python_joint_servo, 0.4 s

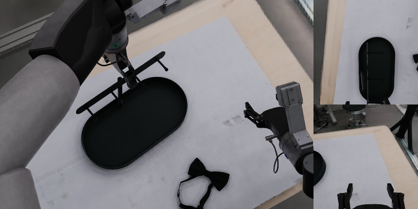R joints -15 13 -1 -106 10 35 3, 470 -225 119, 81 12 -57, 14 -99 -1, 70. L joints -102 9 129 -53 -69 57 -50, 547 105 240, 0 0 -100, -86 -50 0, 70. Camera 114 84 1173, 34 -5 -94, -14 -99 0
right.servo_j([-0.254, 0.233, -0.025, -1.850, 0.181, 0.603, 0.056])
right.gripper.move(0.070)
left.servo_j([-1.781, 0.158, 2.243, -0.927, -1.208, 0.989, -0.878])
left.gripper.move(0.070)

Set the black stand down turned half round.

left.servo_j([-1.767, 0.150, 2.246, -0.914, -1.209, 0.984, -0.872])
